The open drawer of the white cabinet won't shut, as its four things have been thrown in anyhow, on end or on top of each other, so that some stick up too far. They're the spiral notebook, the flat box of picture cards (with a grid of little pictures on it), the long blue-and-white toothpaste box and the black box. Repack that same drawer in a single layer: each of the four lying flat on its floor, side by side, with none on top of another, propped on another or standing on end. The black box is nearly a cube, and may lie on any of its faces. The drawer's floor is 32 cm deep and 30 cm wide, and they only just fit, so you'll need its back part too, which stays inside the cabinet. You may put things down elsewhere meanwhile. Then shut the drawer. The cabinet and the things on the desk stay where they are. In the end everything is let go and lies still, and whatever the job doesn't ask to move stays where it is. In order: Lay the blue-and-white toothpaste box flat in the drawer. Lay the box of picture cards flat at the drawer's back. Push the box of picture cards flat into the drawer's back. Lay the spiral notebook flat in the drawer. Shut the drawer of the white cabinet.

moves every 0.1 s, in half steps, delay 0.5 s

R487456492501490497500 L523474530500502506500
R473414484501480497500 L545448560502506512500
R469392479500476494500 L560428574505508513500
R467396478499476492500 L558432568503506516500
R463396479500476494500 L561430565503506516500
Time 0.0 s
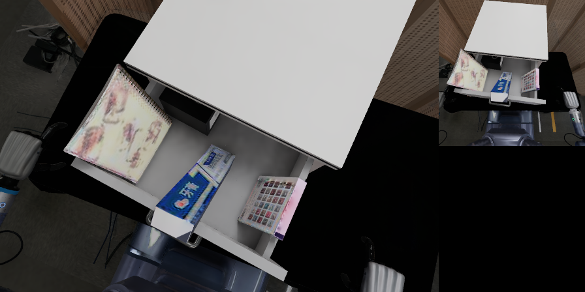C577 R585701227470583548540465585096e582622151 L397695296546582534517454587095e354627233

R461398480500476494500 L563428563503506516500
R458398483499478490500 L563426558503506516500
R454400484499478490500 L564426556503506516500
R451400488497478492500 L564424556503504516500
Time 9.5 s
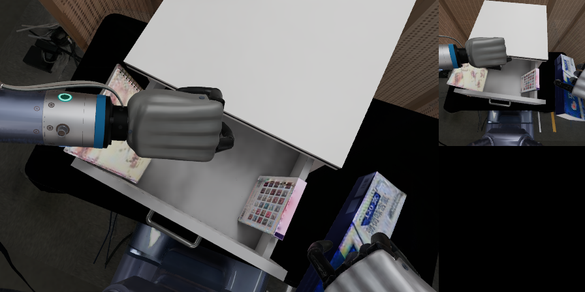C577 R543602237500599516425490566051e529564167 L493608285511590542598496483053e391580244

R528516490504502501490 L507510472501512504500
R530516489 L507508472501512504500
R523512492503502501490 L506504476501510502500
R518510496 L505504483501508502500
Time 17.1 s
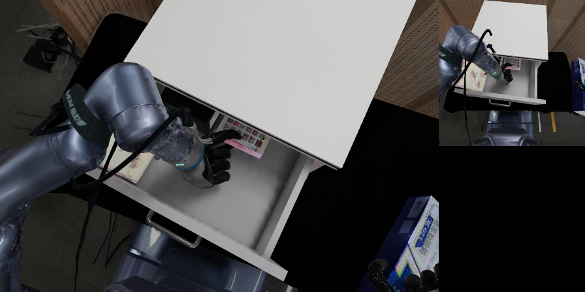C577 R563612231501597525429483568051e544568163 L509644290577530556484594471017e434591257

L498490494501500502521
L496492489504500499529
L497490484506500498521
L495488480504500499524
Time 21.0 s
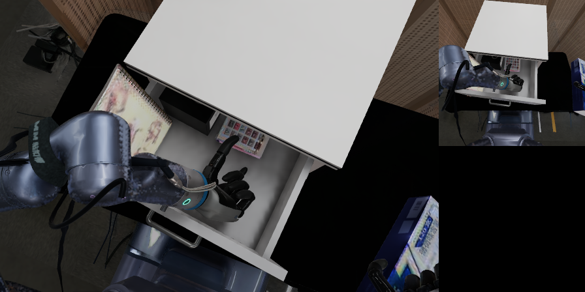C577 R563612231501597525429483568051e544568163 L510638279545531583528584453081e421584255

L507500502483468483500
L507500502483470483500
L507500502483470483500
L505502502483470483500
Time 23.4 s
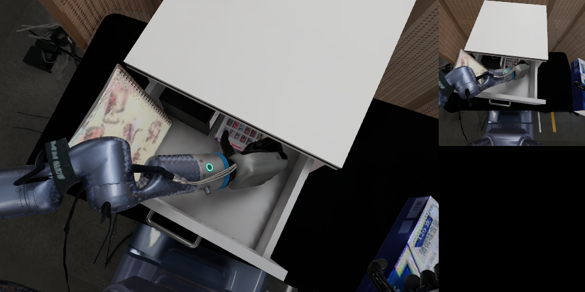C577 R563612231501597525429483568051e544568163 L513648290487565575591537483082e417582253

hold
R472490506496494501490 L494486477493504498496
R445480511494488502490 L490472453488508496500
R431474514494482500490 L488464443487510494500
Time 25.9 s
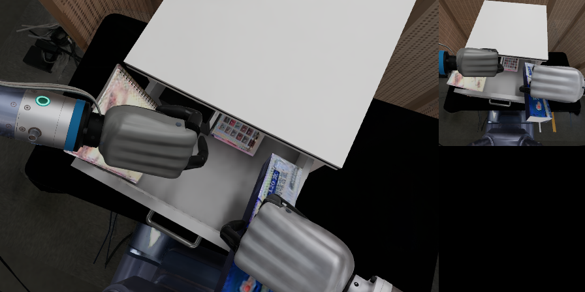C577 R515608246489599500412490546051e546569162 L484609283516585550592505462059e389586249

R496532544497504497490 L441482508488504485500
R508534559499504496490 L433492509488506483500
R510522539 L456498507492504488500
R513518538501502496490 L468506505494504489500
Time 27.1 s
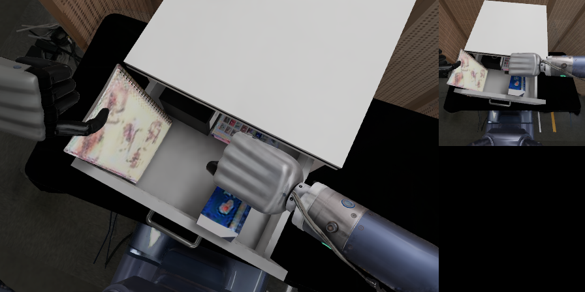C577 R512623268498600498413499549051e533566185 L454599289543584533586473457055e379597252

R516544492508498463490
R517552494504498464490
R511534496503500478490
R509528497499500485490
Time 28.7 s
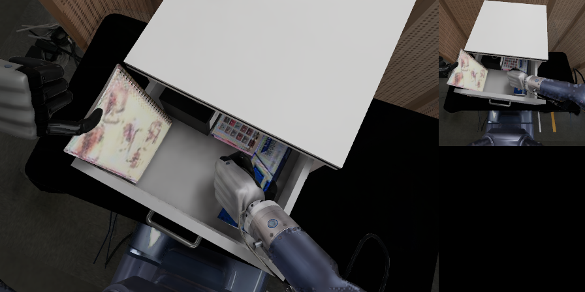C577 R520645270552584517420540545051e522564179 L452600289545584531585470456055e378598253

hold
hold
R501498502501500497527 L506520498501498504492
R499498503501500496527 L511542496503498508492
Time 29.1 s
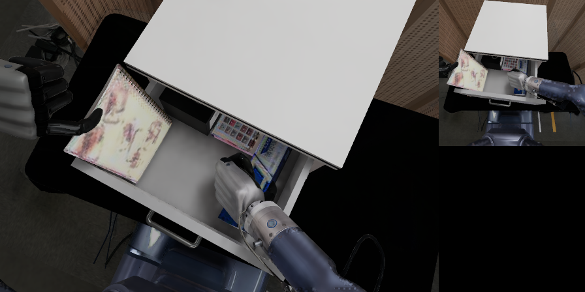C577 R520648269552584516420540545051e523564180 L452600289545584531585470456055e378598253

R498500501499500498515 L512550498503498508489
R500500500499500498505 L511546500503498508493
R498492501495500491510 L505528502500498506462
R494482502491500482510 L501508502501498502465
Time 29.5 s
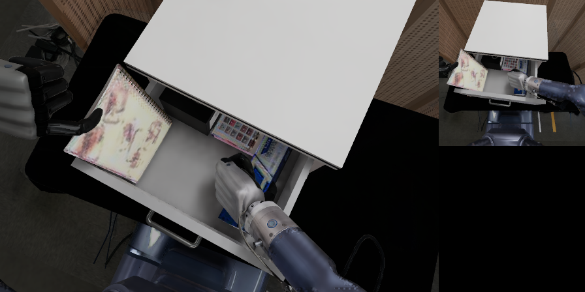C577 R520648270552584516421540546051e523564180 L453600289545584532585471456053e378598253

R495482504488498472505 L501500502500500500493
R498486501487496469500
R504498499489496476489
R507506495493498486490
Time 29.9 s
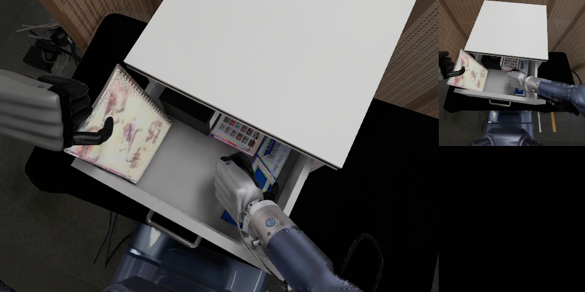C577 R520647270553583515422542546065e521564180 L455609288541585533586476456024e374599250

R513510493495500493491 L510494499506500511498
R513508493499500496494 L518486496510500522498
R514508493499502498492 L519488493513500525498
R513508493500502500495 L520492491515500524498
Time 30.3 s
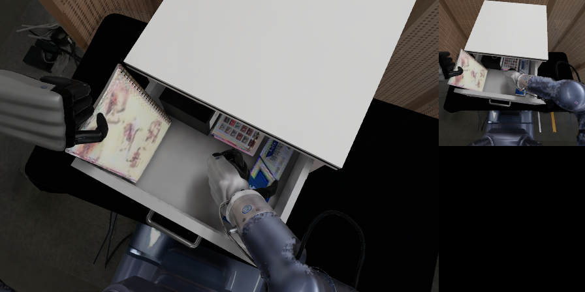C577 R519644270566574509430558541070e509566183 L455609288541585533587476456007e375599250

R498478501505500507500 L520500491514500522498
R486450507507500514500 L524502489514500521498
R492430503511502519505 L515504495507500513498
R505430490514504521505 L504502501
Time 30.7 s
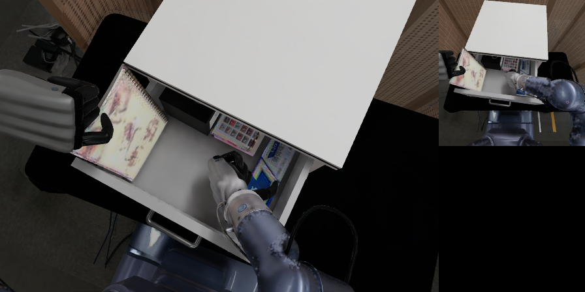C577 R521646269570571508432562540058e507566183 L457608288532587537589486456007e378595250

R510440486512504517500 L499502503
R519448476510506516500e530494458
R533450467509508518500e535498449
R539454465509510518500
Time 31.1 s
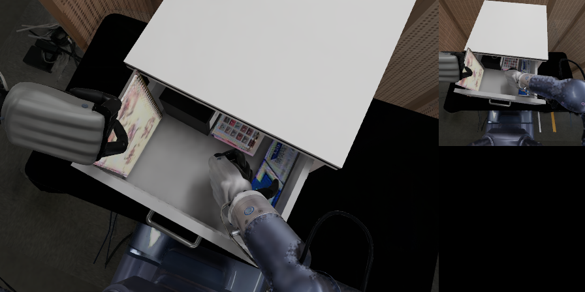C577 R520640270565575510428556542054e511565180 L461608285520588544589503455007e383590250

R543464461509510520511
R548470457510510522511
R548478462507510521507
R545478460507510519515
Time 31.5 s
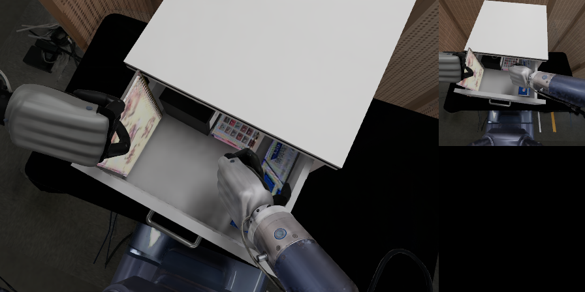C577 R523627266555582515424542549054e518564171 L462608285519588544589504455007e384589250

R545474454509510518514
R545474454509510518509
R542478451509512520514
R541480449511512519514
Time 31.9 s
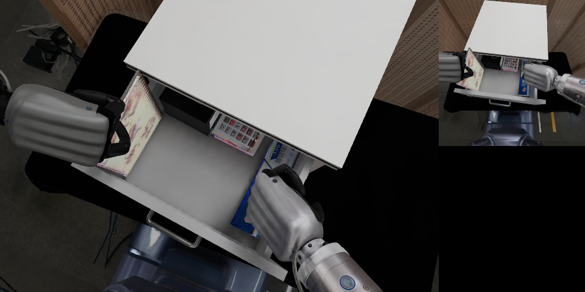C577 R531620260546587517423529556058e526564162 L462608285519588544589504455007e384589250

R536482451510512516509
R523488469506508511505
R517492475507506508513
R517492475507504508513
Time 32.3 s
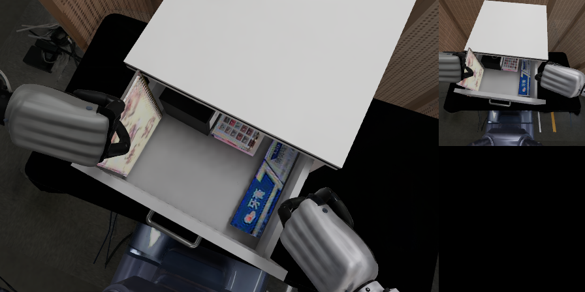C577 R542615250534592520424514564071e527566156 L462608285519588544589504455007e384589250

R516494473505506509508
R512494479505504507500
R509496484504504505500
R506496487504502505500
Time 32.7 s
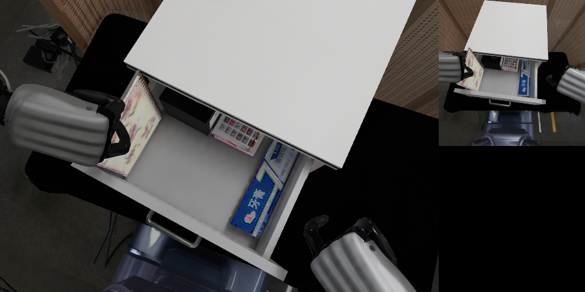C577 R548612243527593524428504569079e525566154 L462608285519588544589504455007e384589250

R506496487
R507496489501502504500
R507496489503502503500
R507496489503502503500
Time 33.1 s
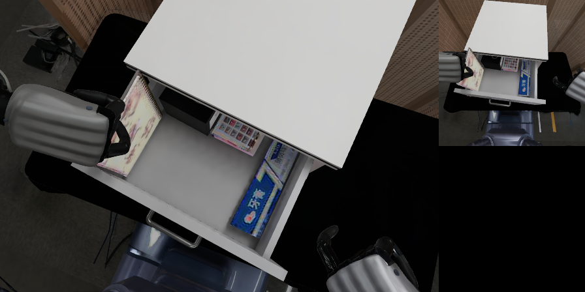C577 R551611238523593527430497571088e525566153 L462608285519588545589504455007e384589250

R502500493
hold
hold
hold
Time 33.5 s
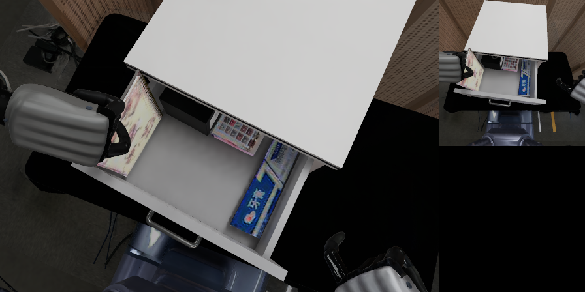C577 R552610236522593528431494572088e525566153 L462608285519588545589504455007e384589250

hold
L513502493505500509498
L527504486509500518498
L536506481512502521498
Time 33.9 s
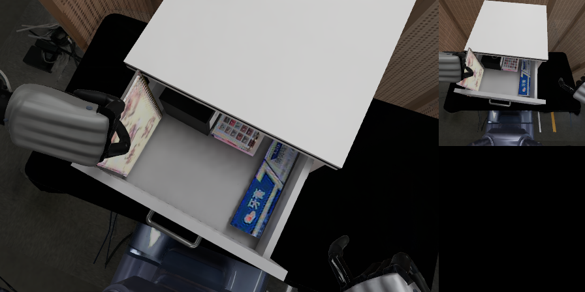C577 R553610235521593529432492573088e525566153 L462608285519588545589504455007e384589250

L536506481512502521498
L533508484509502518517
L530508489505502513517
L544514480497498516529
L564512465493498517524
L552504469498504511513
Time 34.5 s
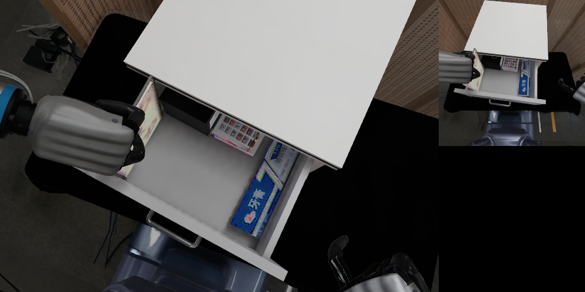C577 R553610235521593529432492573088e525566153 L466608283511587549589514456007e388587250

L548514472494502508517
L552528469488498508516
L551528471489500506510
L546532475489500504511
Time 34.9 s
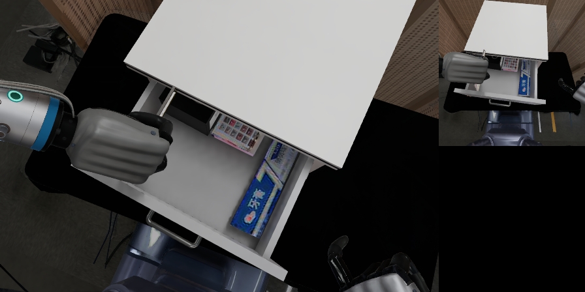C577 R553610235521593529432492573088e525566153 L474612281495587550587528459027e397584251

L548542472486498503511
L540538475488498502507
L537540478490498501508
L537550478488498502508
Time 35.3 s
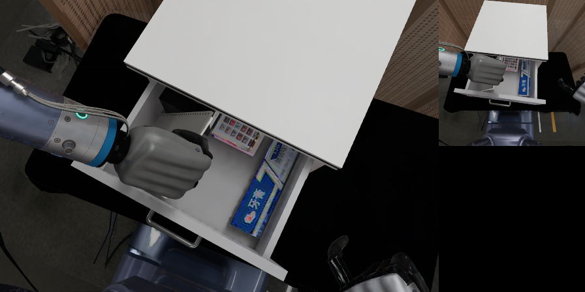C577 R553610235521593529432492573088e525566153 L482616276488588546585533459044e406583254

L529542481490500501505
L525542487492500501506
L526550484489498500506
L522556486489498498508
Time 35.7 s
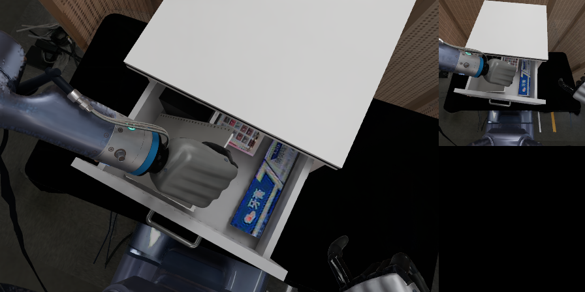C577 R553610235521593529432492573088e525566153 L489625273483591538585534458053e411585256

L519550489490498495507
L519530489488500491509
L521512486488500485508
L521492486487500481515
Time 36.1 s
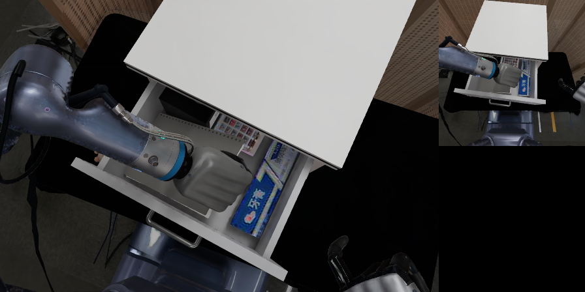C577 R553610235521593529432492573088e525566153 L495636270480593532584533458059e413589259

L519484487489502481513
L524468485493502486508
L529460479494500494500
L504428471509496497500
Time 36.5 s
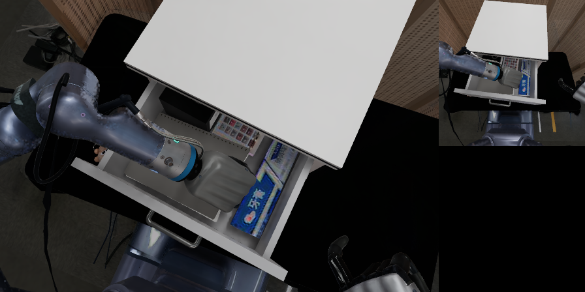C577 R553610235521593529432492573088e525566153 L497646270480594527585530457066e412593262

L473406467523490498500
L457392469529488498500
L454396466531488497500
L442412457533488497505
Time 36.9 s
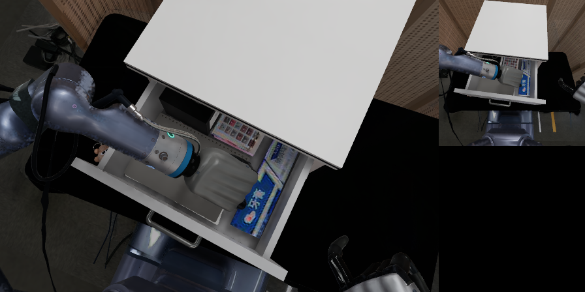C577 R553610235521593529432492573088e525566153 L500645269489597522588519457078e408596264

L431422450532488495505
L436446451528490496506
L444464450522494496505
L447474451519496500500
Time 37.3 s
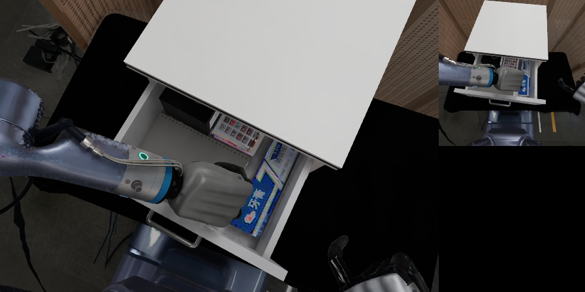C577 R553610235521593529432492573088e525566153 L495627264486593534591525468078e402584252

L446492456519496500500
L443514459517498500500
L447522464513496500500
L472510474505496496500
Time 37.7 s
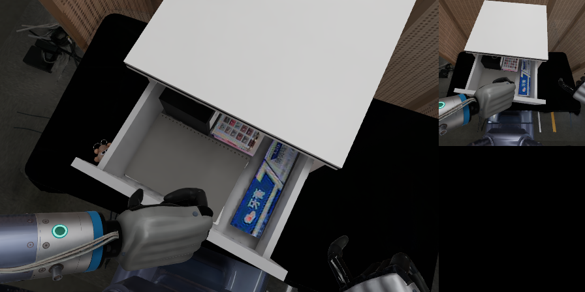C577 R553610235521593529432492573088e525566153 L482615257483584551594529482082e390576236

L482512485503502497500
L483518495506504498500
L483522493
L489516493503502497500
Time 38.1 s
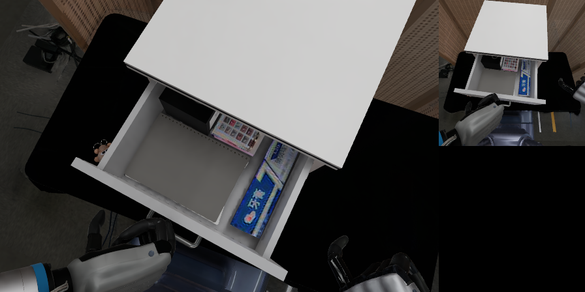C577 R553610235521593529432492573088e525566153 L468614250480574564594534490083e379576213

L493512492
L495508491501504497500
L497506492
L497506492
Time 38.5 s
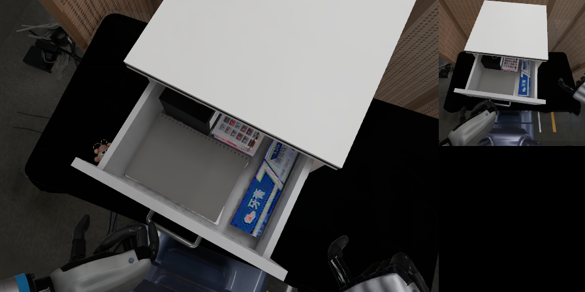C577 R553610235521593529432492573088e525566153 L463618249479571567594535493083e375580202

L497506492501502497500
L497506492
L502502493
L506498492
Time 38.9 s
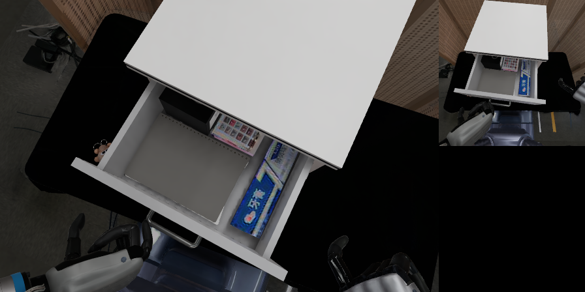C577 R553610235521593529432492573088e525566153 L460621250479569569593535493083e372583198

L507496491
L507498491
L507498491
L507496491
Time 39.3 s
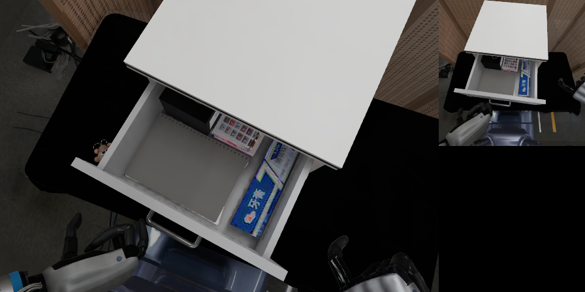C577 R553610235520593529432492573089e525566153 L458623250479568570593535494083e371585197

L506496494
L503498497
hold
hold
hold
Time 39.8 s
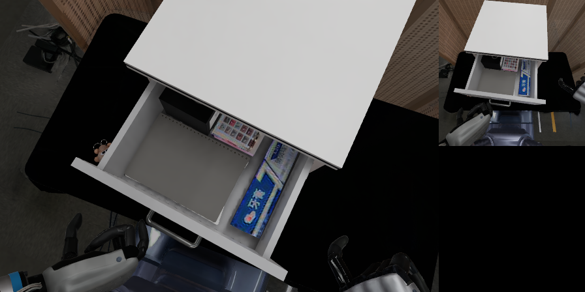C577 R553610235520593529432492573089e525566153 L458623250480569570594535493083e371585196

L514500521
L526500544501502502500
L530500561
L532500565
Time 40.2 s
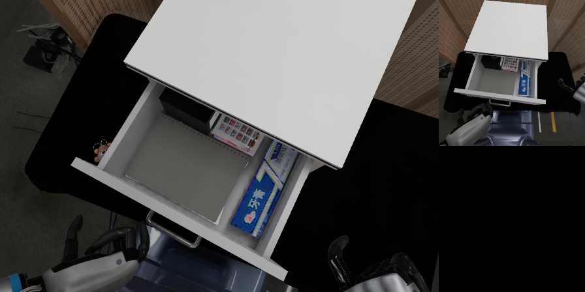C577 R553610235520593529432492573089e525566153 L458623249481569570594534492083e371584197

L532498571
L523498551
L523498551
L528498562
L534498573
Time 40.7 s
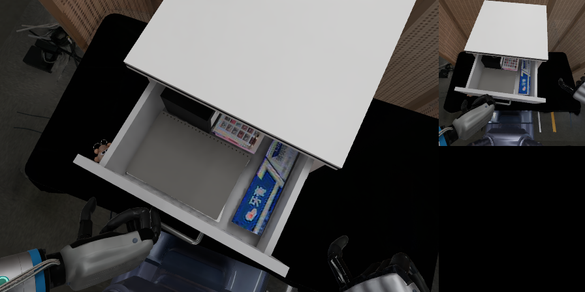C577 R553610235520593529432492573089e525566153 L464623257481569570593535491083e374580204

L523498551
L523498551
L530498559
L534498573
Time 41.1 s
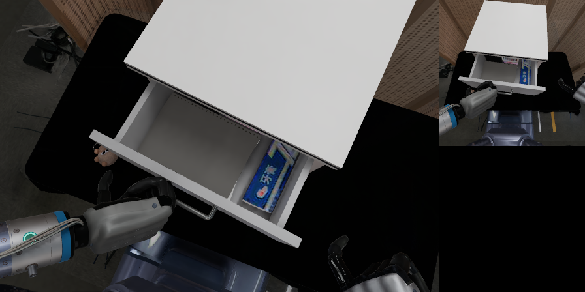C577 R553610235520593529432492573089e525566153 L469623268481569570593535491083e379576215

L523498551
L524498551
L530500559
L520500544
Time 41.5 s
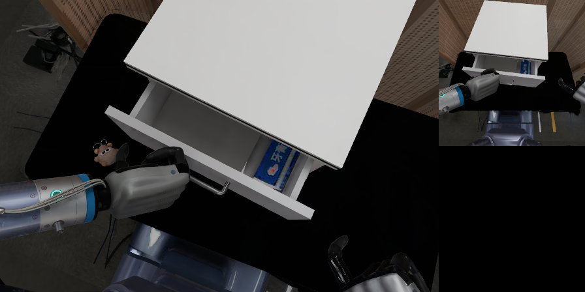C577 R553610235520593529432492573089e525566153 L474623279481569570593535491083e384575226

L513500529
L515500529
L515500529
L510500522
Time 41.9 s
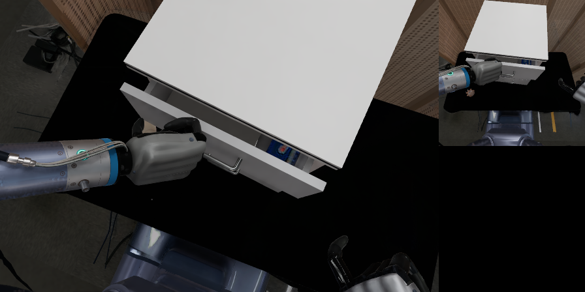C577 R553610235520593529432492573089e525566153 L480623290481569570593535491083e390576236

L505500515
L504500511
L495498498
L487498488
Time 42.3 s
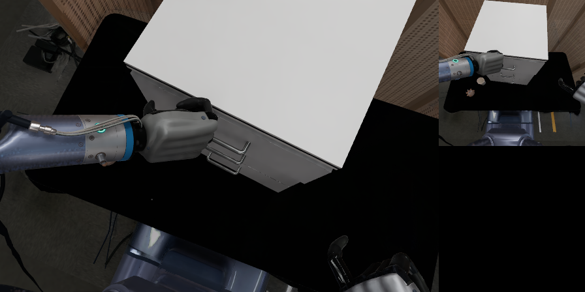C577 R553610235520593529432492573089e525566153 L483623296481569570593535491083e394578241

L481496483
L483496483
L474494480502500499509
L467494478500500500509
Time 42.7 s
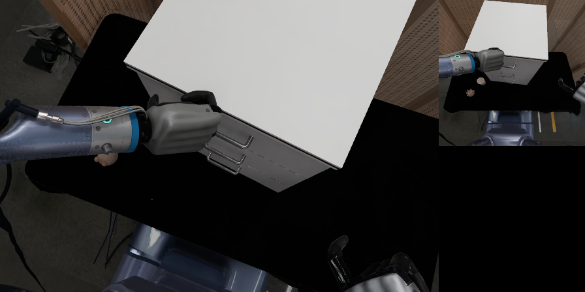C577 R553610235520593529432492573089e525566153 L484623298481569570593535491083e395578243

L469494484499498498506
L474498486
L479498488
L484496491
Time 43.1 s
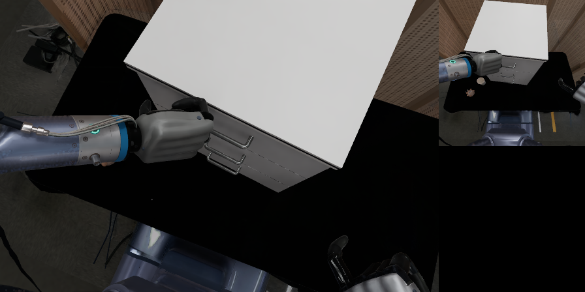C577 R553610235520593529432492573089e525566153 L481622295481569570593535492083e393577241

L487498492
L487500492
L487500492
L486500490
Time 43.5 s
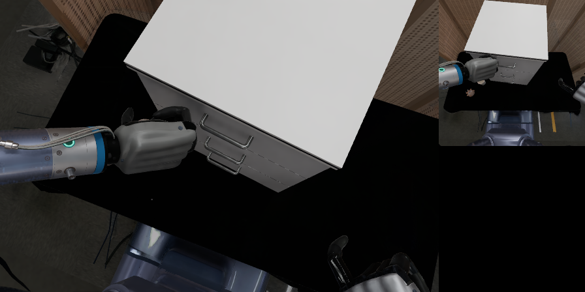C577 R553610235520593529432492573089e525566153 L475621291481568570594534492089e387577234

L489500493
L495500498
hold
hold
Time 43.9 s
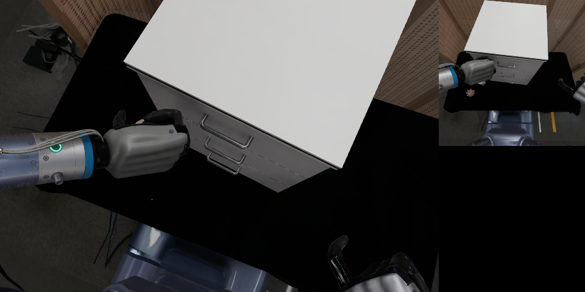C577 R553610235520593529432492573089e525566153 L472620290481568571594534492089e386576231

hold
hold
hold
hold
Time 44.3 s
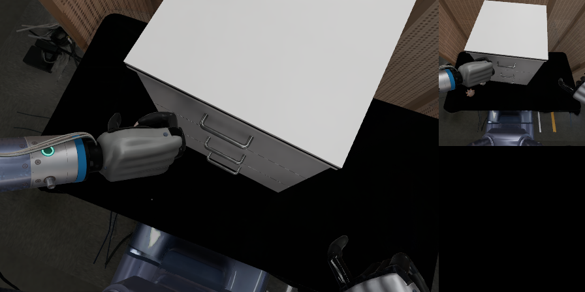C577 R553610235520593529432492573089e525566153 L471620289481568570594534492089e385576229

hold
hold
hold
hold
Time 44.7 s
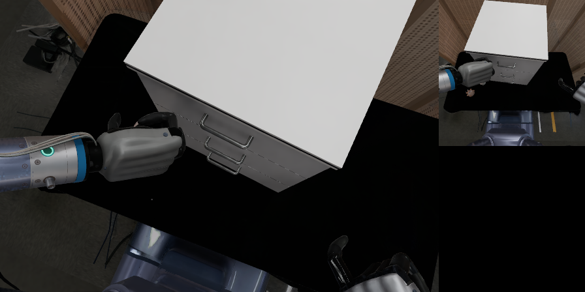C577 R553610235520593529432492573089e525566153 L471620289481568570594534492089e385576229

hold
hold
hold
hold
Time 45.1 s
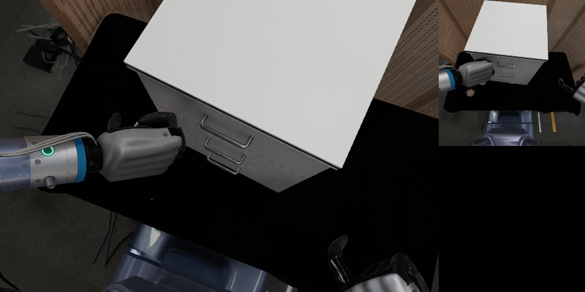C577 R553610235520593529432492573089e525566153 L471620289481569570594534492089e385576229

done
